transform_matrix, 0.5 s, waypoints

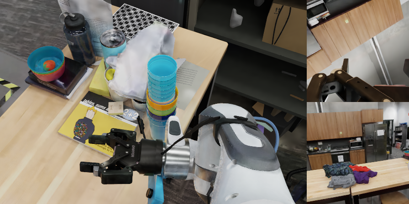R 365 396 323, -31 95 8, -85 -31 42, 87. Camera 145 159 910, 54 20 -82, 35 -94 0
matrix: -0.425 -0.851 -0.310 0.365 -0.062 -0.314 0.947 0.396 -0.903 0.422 0.080 0.323; gripper: 0.087

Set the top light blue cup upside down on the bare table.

matrix: -0.008 -0.991 0.135 0.542 0.371 0.122 0.921 0.263 -0.929 0.057 0.366 0.339
